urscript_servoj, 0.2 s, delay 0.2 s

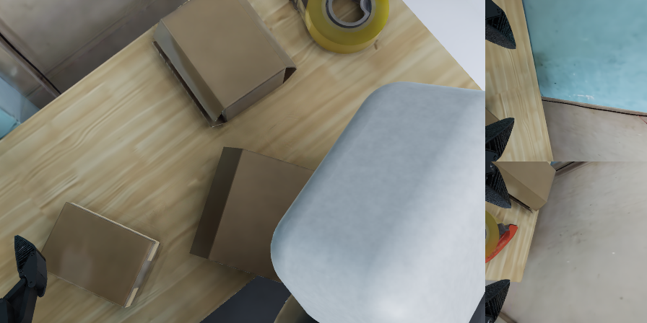R joints 19 -6 -28 -153 18 71 59, 376 -338 217, 78 21 -59, 25 -97 -2, 92. L joints 19 10 28 -153 -14 74 -55, 378 329 214, 78 -23 -58, -28 -96 1, 92. Camera 143 89 1048, 13 -11 -99, -64 -77 0
servoj([0.3236, -0.1113, -0.4876, -2.6695, 0.3113, 1.2471, 1.0373]) # right
rq_move(0) # right
servoj([0.3388, 0.1710, 0.4845, -2.6788, -0.2429, 1.2839, -0.9632]) # left
rq_move(0) # left

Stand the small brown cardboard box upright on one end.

servoj([0.3608, -0.1951, -0.4537, -2.6961, 0.3063, 1.2587, 1.0927]) # right
rq_move(126) # right
servoj([0.3853, 0.1703, 0.4900, -2.7383, -0.2299, 1.3348, -1.0111]) # left
rq_move(127) # left
